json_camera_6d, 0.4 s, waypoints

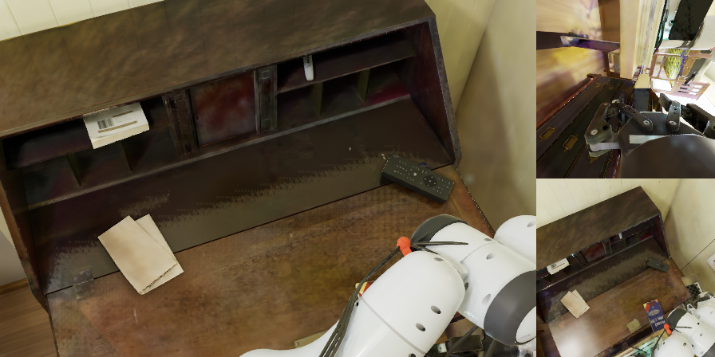R 321 357 1241, -97 17 19, -25 -45 -86, 80. Camera 1198, -1 -56 -83
{"arm": {"position": [0.321, 0.357, 1.241], "rotation": [0.065, 0.875, -0.479, -0.247, -0.451, -0.858], "gripper": 0.080}}

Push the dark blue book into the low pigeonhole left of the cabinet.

{"arm": {"position": [0.283, 0.358, 1.240], "rotation": [0.065, 0.891, -0.449, -0.219, -0.426, -0.878], "gripper": 0.079}}
